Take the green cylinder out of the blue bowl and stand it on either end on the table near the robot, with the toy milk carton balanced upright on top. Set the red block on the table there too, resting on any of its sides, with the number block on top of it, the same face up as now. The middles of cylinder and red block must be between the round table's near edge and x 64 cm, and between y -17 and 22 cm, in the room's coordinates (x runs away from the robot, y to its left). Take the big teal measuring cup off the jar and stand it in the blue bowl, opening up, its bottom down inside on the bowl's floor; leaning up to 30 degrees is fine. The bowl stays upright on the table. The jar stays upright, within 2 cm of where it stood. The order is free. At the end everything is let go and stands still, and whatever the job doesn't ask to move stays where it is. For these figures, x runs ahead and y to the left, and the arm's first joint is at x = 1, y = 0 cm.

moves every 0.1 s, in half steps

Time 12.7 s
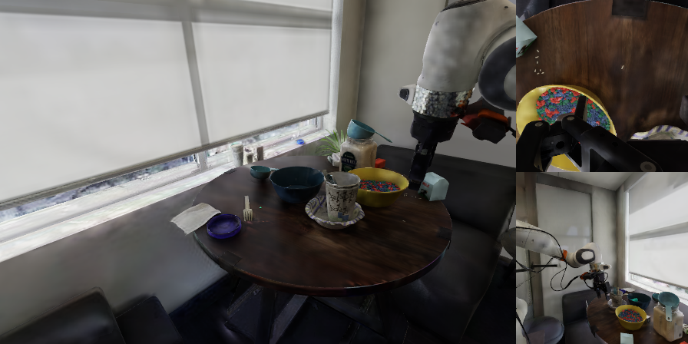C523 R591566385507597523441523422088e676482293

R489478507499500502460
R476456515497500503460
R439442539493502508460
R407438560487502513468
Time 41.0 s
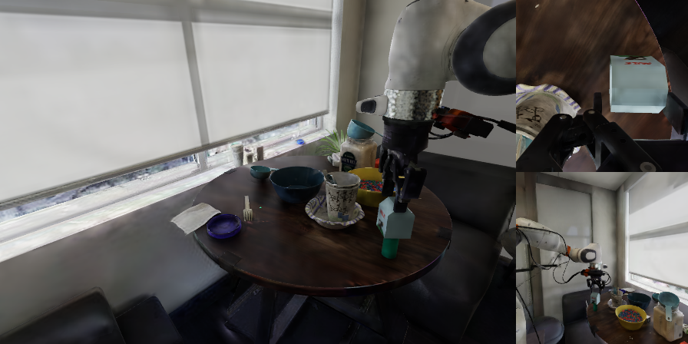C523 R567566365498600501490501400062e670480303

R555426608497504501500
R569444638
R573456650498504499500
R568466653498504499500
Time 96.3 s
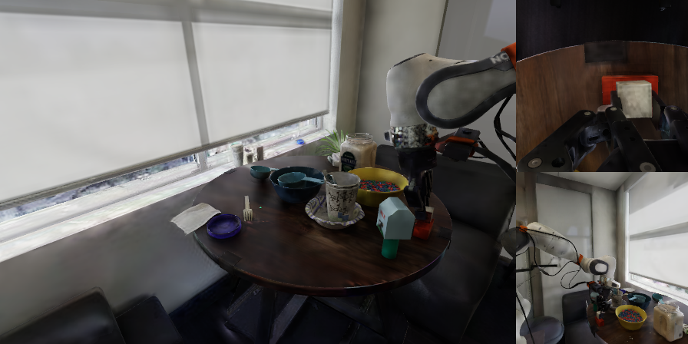C523 R596587380520597487431505428031e662481308

R506512496503506499490
R505508497504506499490
R505508497504504499490
R505506497504504499490
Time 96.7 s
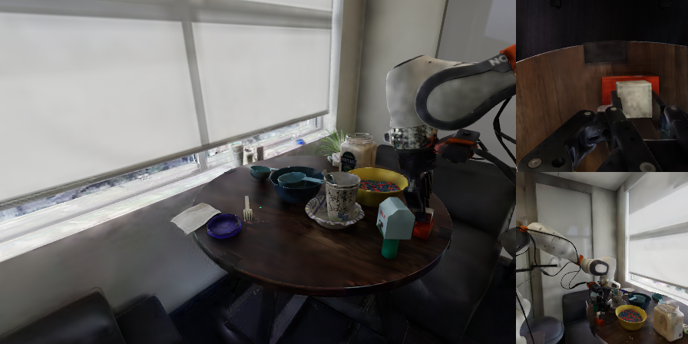C523 R596588380520597487430505429031e661481308

R506506496
R506504496
R505500497
R504498499
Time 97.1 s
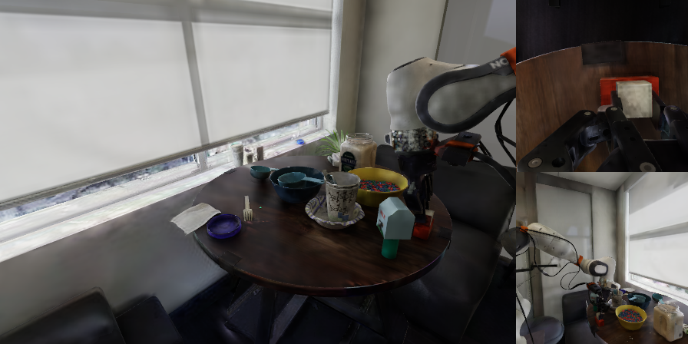C523 R596589380520597487429505430030e661481308

R504498499
R504498499
R504498501
hold
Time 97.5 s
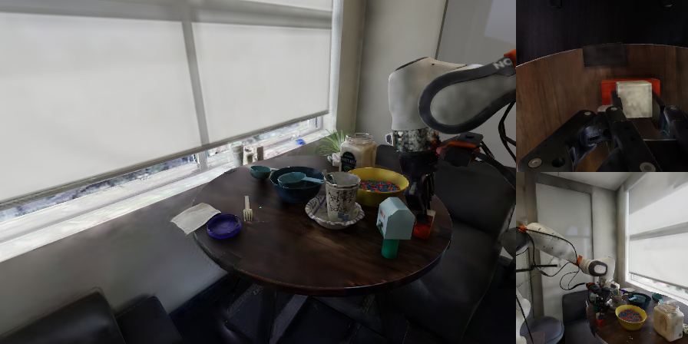C523 R597588380520597488429506430030e662481307

hold
hold
hold
hold
R498500499500500500525
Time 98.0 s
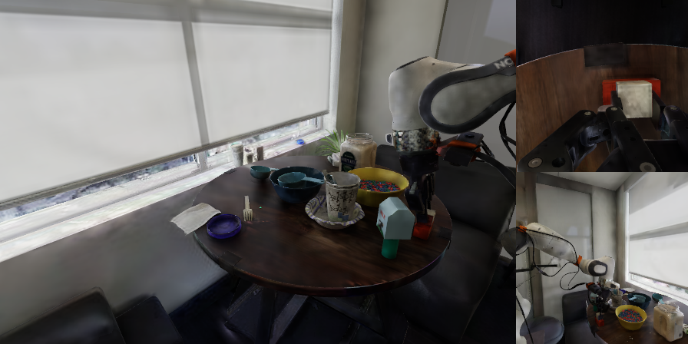C523 R597588380520597488429506429030e662481307

R498500499500500500525
R498500499500500500525
R498500499500500500518
R498500499500500500510
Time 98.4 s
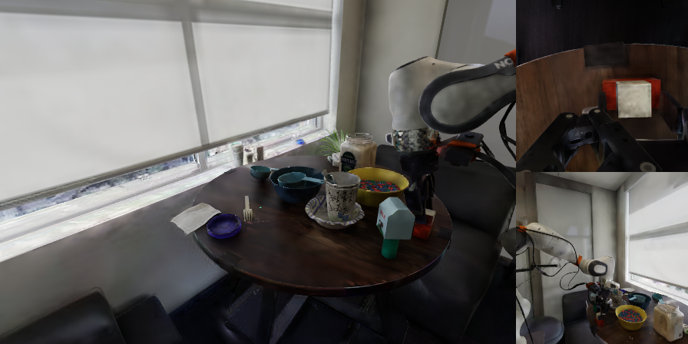C523 R597588380520597489429506429054e662481307

hold
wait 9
R499478502
R499456502
R506428494
